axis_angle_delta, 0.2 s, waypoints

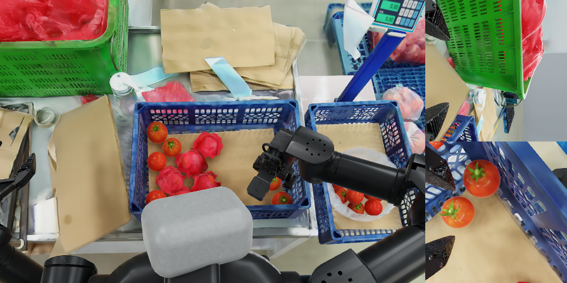R 342 -223 296, -1 -7 -100, 56 83 -6, 72. L 377 455 509, 90 -34 -26, -35 -94 1, 92. Camera 12 -26 1397, 38 -1 -92, -2 -100 1

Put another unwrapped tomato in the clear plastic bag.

right position: -0.2 -0.1 -1.4; rotation: -0.25 0.96 -0.09 0.2; gripper: 6.6
